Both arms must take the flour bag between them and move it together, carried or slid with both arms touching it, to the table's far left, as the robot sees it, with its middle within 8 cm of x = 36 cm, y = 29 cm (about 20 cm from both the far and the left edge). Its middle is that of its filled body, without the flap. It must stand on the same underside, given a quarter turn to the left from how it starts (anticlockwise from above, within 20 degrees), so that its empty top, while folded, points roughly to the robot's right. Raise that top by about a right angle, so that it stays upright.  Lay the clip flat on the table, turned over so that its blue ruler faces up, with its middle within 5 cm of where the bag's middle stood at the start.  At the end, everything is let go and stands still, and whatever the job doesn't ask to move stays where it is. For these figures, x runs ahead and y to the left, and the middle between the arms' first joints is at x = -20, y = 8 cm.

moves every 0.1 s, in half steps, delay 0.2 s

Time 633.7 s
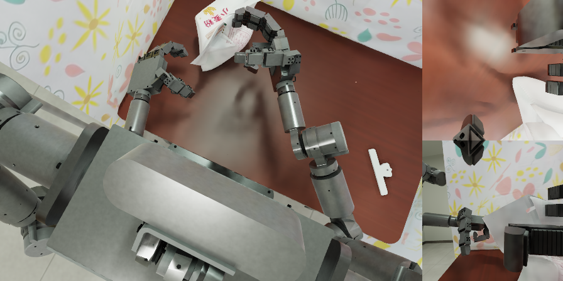C580 R514666335403479509505442419123e577688220 L475708330572568486476543587124e394679237

R505496497
R511496495503500501500
R513496491e505506487
R513494491
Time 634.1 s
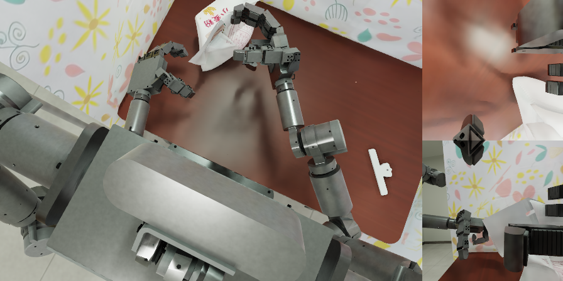C580 R515664335403479508506443418123e576688220 L475708330572568486476543587124e394679237

R512494492503500501500
R510496493
R510498493
R508498494
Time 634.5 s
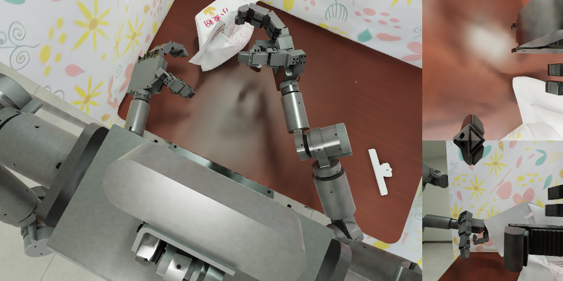C580 R517663334403478508506445417123e578689218 L475708330572568486476543587124e394679237

R506496495
R507496496503500501500
R507498496
R506498495
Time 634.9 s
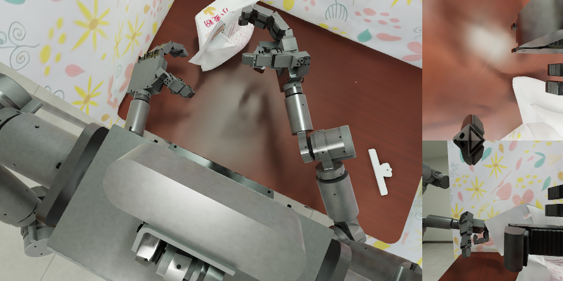C580 R519662333403478508506445417123e579689217 L475708330572568486476543587124e394679237

R505498496
R505498497
R505498497
R504500498
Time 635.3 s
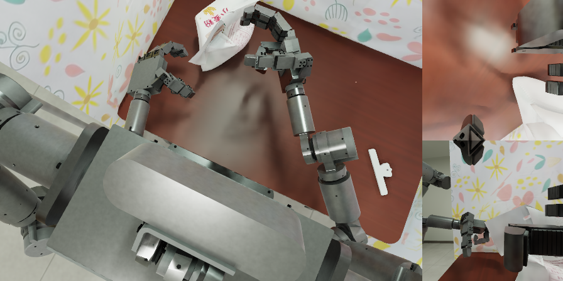C580 R520662332403478508506446416123e580689216 L475708330572568486476543587124e394679237

R504500498
R503498496
R503498496
R504498498
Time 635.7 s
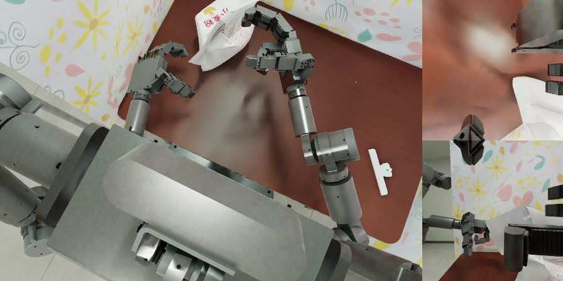C580 R521662331403478508506445416123e581690216 L475708330572568486476543587124e394679237

R504498498502500499500
R504498498
R504498498
R505498497
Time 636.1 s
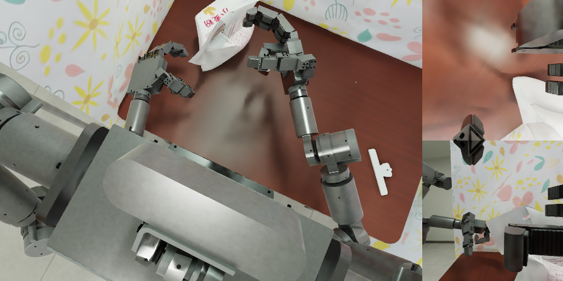C580 R522662331403478507506446416123e582690216 L475708330572568486476543587124e394679237

R503500496
hold
hold
hold
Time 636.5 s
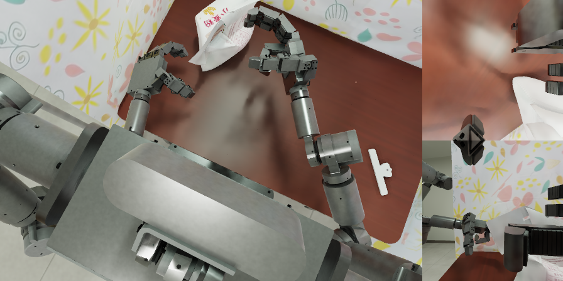C580 R522661330403478507506446416123e583690215 L475708330572568486476543587124e394679237

hold
R511504495499502498500
R520508490498502496500
R523512489496502495500
R522512487496502495500
R522512487496502495500
R518508491496502495500
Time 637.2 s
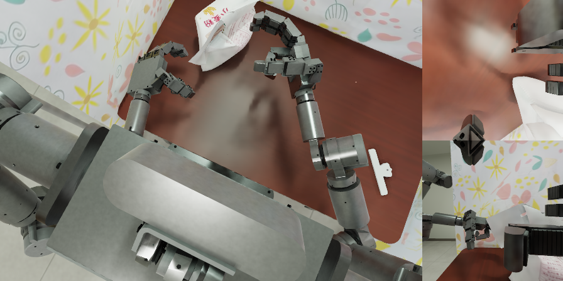C580 R527663328402481510503444417123e586690213 L475708330572568486476543587124e394679237

R518508491496502495500
R522510489496502495500
R522512487496502495500
R523512489496502495500
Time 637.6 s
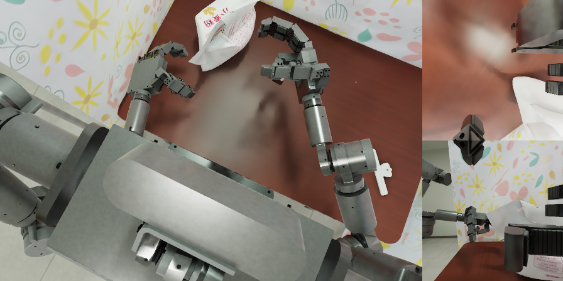C580 R532666326402485512499441419123e590691211 L475708330572568486476543587124e394679237

R523512489496502495500
R522512489495502494500
R522510489495502494500
R518508491
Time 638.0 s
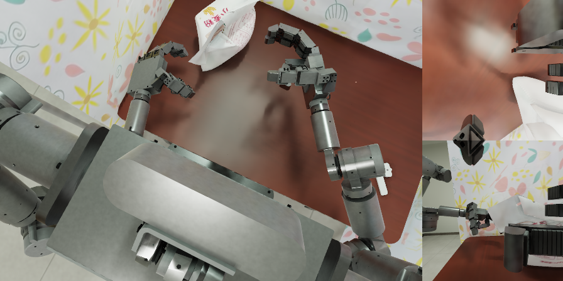C580 R536668323401489514496438421123e595690209 L475708330572568486476543587124e394679237

R518510491496502497500
R520514490495502494500
R522514489495504494500
R522512491495504494500
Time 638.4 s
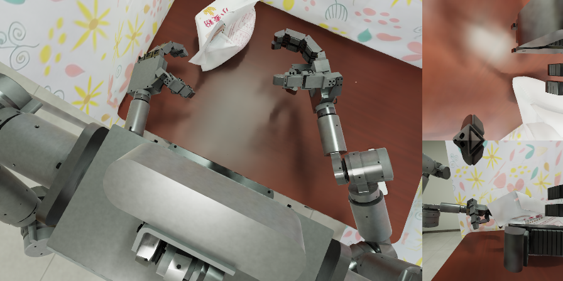C580 R540670321401493515493436423123e598690207 L475708330572568486476543587124e394679237

R522512491495502494500e527494496
R522514491496502493500e528494493
R522514489496504493500
R516510492496504495500
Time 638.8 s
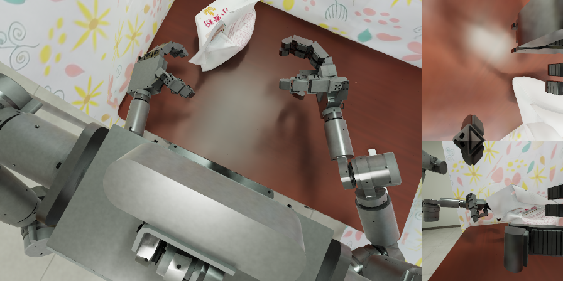C580 R546673319402499518487434426123e602689205 L475708330572568486476543587124e394679237

R516510492497502495500
R521512492496504493500
R522516491496504493500
R522516489496504493500
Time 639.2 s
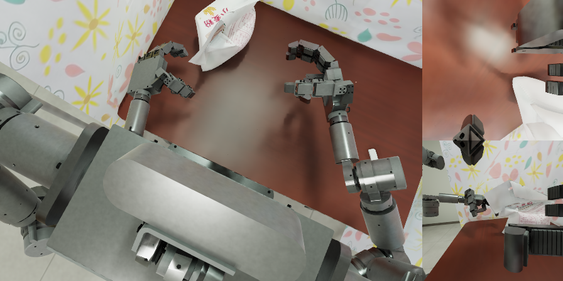C580 R550675317402504520482433428123e605689203 L475708330572568486476543587124e394679237

R522516489496504493500
R522514491496504493500
R522514491496504493500
R514510493497504495500
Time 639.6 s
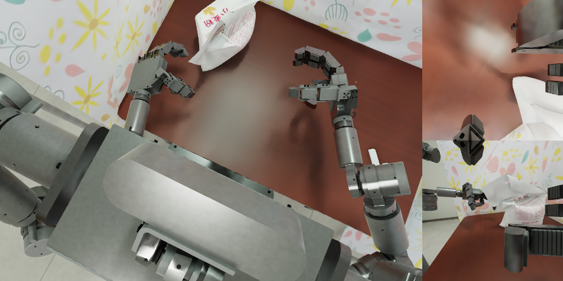C580 R554679315403510523477432430123e606689201 L475708330572568486476543587124e394679237

R516512492499504494500
R520514490498504492500e512498488
R519516489498504492500e513496489
R522516489498504492500
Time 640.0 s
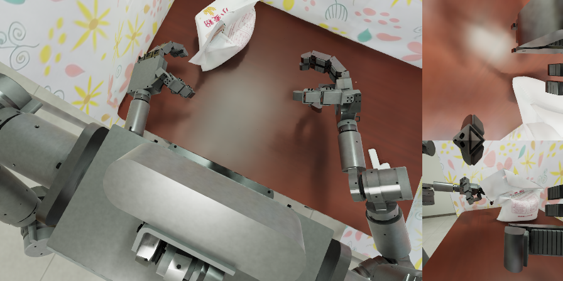C580 R558682313405515526471432432123e608689198 L475708330572568486476543587124e394679237

R522516489497504490500
R522514489498506492500
R521514488498504492500
R513512491497502495500
